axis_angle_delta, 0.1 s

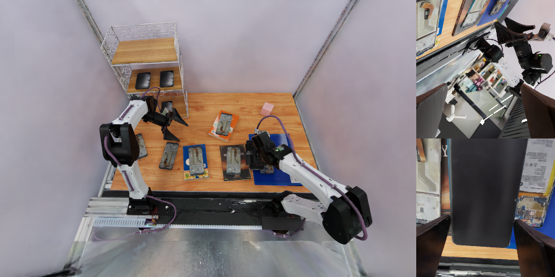R 217 -220 87, 47 1 -89, 2 -100 0, 76. L 323 157 189, -7 -84 -55, 49 -51 71, 84. Camera -114 11 864, 51 2 -86, 2 -100 -1

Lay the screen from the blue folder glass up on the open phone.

right position: -0.2 -0.4 0.0; rotation: -0.23 0.22 0.95 1.6; gripper: 6.1
left position: 0.0 0.0 0.0; rotation: 0.99 0.00 -0.15 0.1
